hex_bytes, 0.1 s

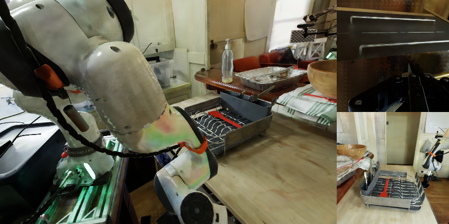R 21 630 385, 0 87 49, -54 -41 73, 0. Camera 503, -5 43 90, 99 12 0

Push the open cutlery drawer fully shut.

7C77F78158057E87F8FFE
